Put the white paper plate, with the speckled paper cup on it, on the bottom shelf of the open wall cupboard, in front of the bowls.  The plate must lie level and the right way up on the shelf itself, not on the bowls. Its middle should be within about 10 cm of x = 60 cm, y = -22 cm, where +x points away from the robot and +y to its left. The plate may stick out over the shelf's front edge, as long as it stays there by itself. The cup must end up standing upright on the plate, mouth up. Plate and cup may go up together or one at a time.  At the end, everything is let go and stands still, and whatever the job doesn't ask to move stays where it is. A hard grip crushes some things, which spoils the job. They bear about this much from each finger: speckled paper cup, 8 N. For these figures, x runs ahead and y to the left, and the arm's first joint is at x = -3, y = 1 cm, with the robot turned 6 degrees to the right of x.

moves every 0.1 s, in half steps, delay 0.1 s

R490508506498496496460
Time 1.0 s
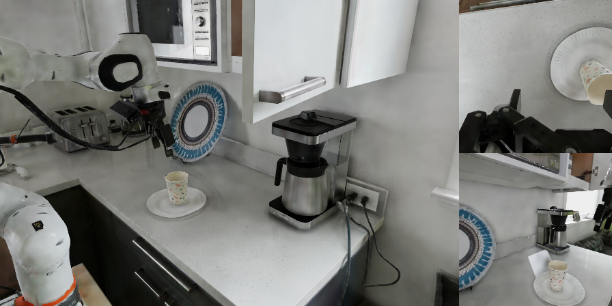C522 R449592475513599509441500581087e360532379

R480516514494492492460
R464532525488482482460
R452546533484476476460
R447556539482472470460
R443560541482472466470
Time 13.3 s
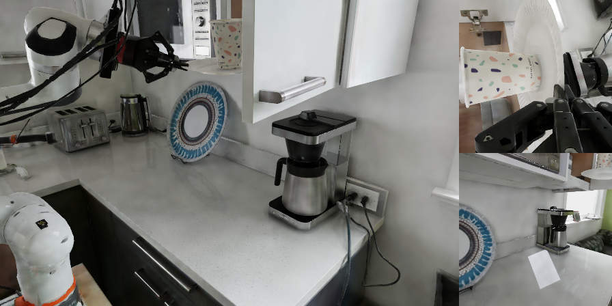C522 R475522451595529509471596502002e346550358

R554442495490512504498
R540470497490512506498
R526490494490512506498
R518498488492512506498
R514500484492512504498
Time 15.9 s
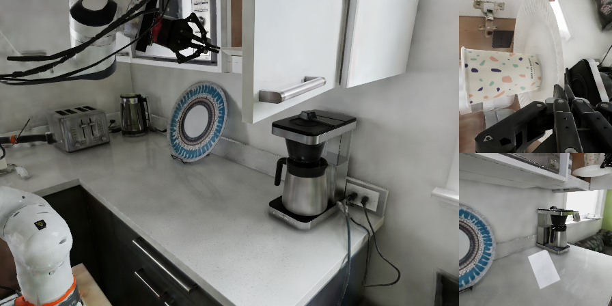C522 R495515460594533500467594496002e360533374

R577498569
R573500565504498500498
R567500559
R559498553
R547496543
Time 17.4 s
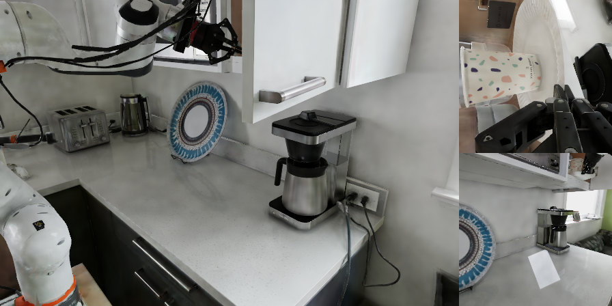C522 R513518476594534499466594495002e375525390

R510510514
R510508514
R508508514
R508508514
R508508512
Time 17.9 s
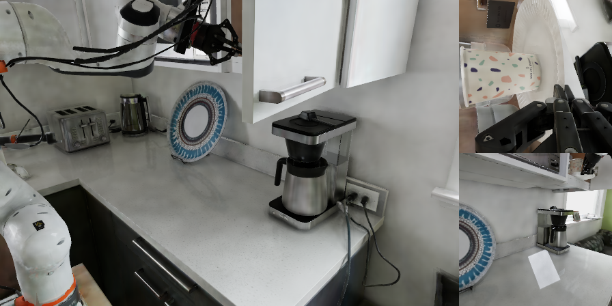C522 R513518477594534499466594496002e376525390

R506506508
R504506504
R500506502
R500504500
R498504500
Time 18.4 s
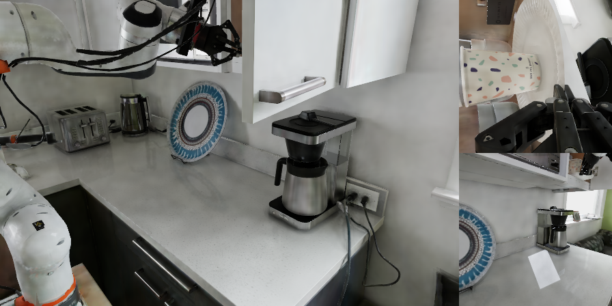C522 R514519478594533501467594497002e376525391

R498504500
R498504500
R498504500
R498504500
R498504500
R498504500
R498504500
R498504500
R498504500
R498504500
R498504500
R498504500
R498502500500500502530
R498500500498500502530
R496498500500500502528
R494486498500500500518
R476472494500500500509
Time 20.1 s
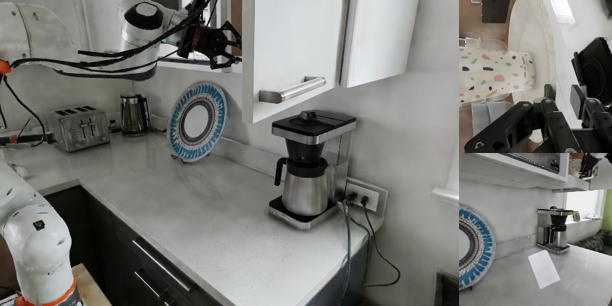C522 R514521478594535501466594496027e377525391

R456462493
R434452491
R422446485
R420446483
R436456481
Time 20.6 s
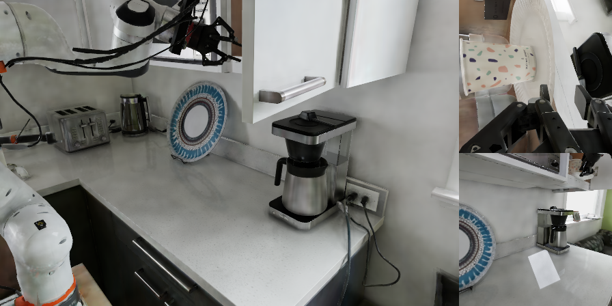C522 R508518480594535502466594497032e375525389

R446464481
R454472481
R458474483
R458474483
R460474483
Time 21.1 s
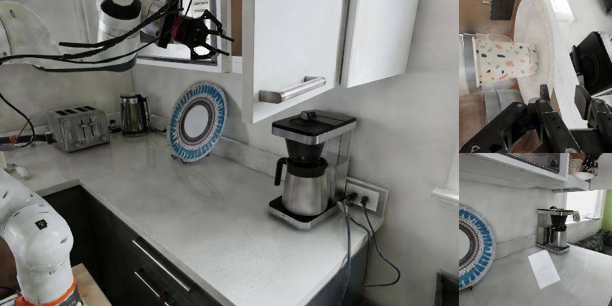C522 R501514480594534502466594498032e372526386

R464474483
R466476482
R466476482
R466476484
R470478484
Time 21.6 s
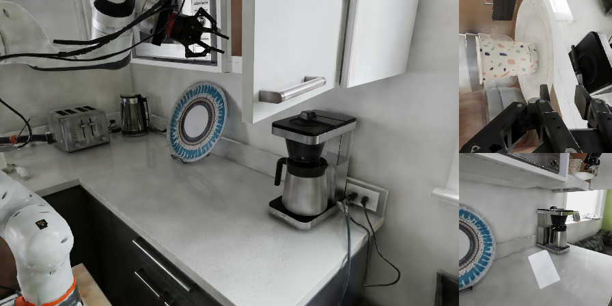C522 R498513479594534502466594498032e371527385

R476480484
R480482484
R482482484
R482482484
R482482484
R484482486
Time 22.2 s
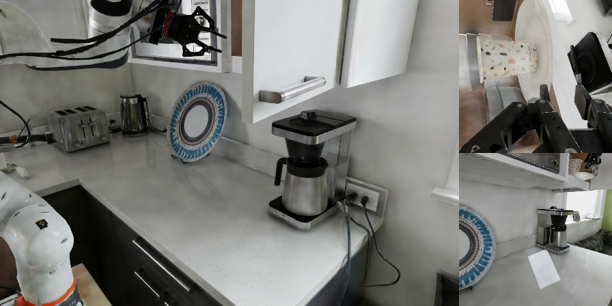C522 R496512479594535502465594497032e370527385

R490486490
R496490494
R502496498
R506500502
R506500502
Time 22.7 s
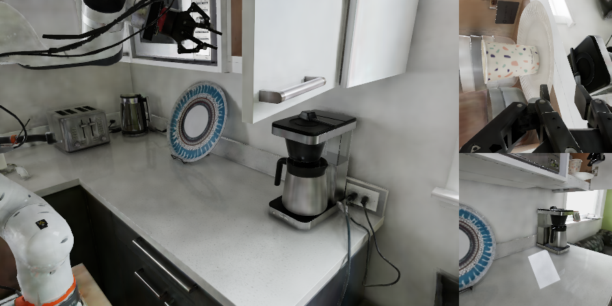C522 R493510477594534501466594496032e368528383

R506500504
R506500504
R504500506
R504500506
R504498506
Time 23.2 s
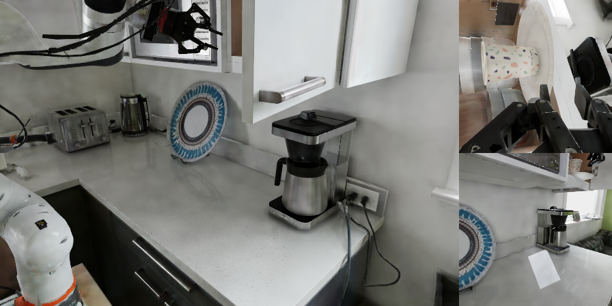C522 R494510477594535501465594496032e368528384

R502496504
R502496502
R502496502
hold
hold
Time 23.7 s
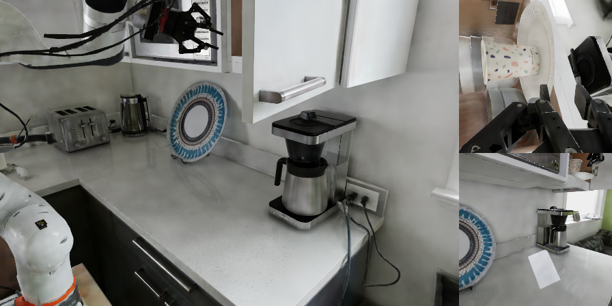C522 R494510477594535501466594496032e368528384

hold
hold
hold
hold
hold
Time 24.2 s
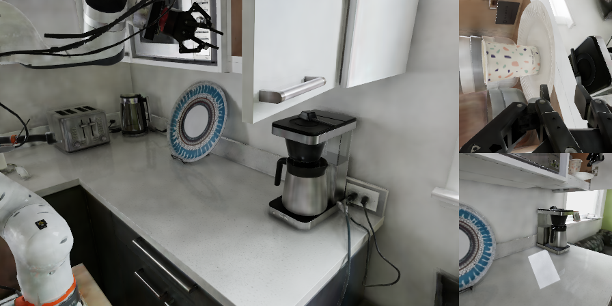C522 R494510477594535501466594496032e369528384

hold
hold
hold
hold
hold
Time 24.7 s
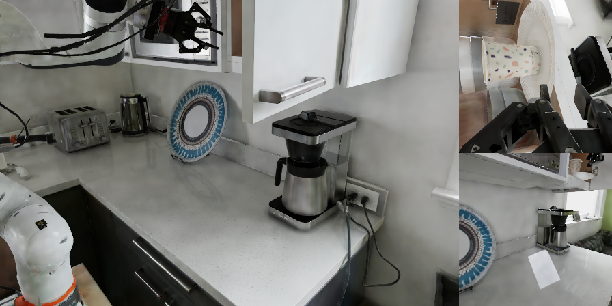C522 R494510477594535501466594496032e369528384

hold
hold
hold
hold
hold
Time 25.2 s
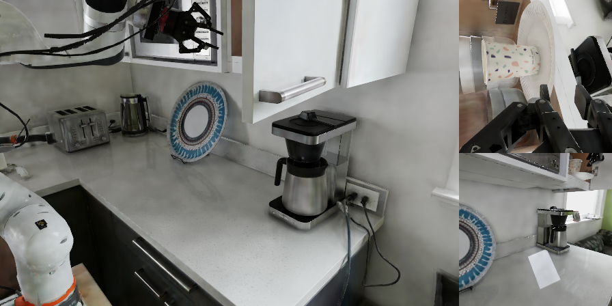C522 R494510477594535501466594496032e369528384

done
